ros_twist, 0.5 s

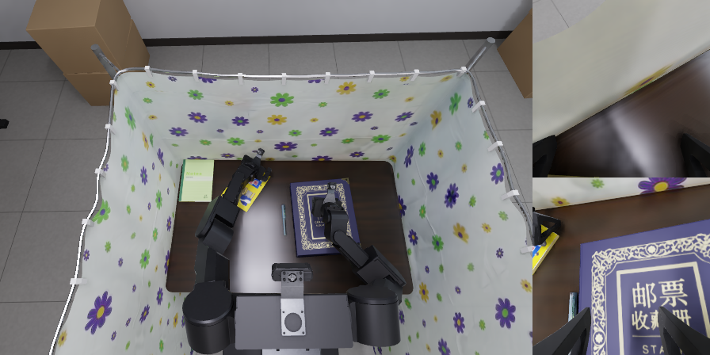R 411 -153 169, 64 16 -75, 0 -98 -21, 52. L 644 88 14, 57 -35 -74, -53 -85 -1, 97. Camera 26 51 1289, 40 1 -92, -1 -100 -1

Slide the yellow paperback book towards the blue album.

right_twist: {linear: {x: 0.000, y: 0.000, z: 0.000}, angular: {x: 0.00, y: 0.00, z: 0.00}}
right_gripper: {position: 0.052}
left_twist: {linear: {x: -0.071, y: 0.058, z: -0.001}, angular: {x: 0.11, y: 0.19, z: 0.24}}
left_gripper: {position: 0.098}
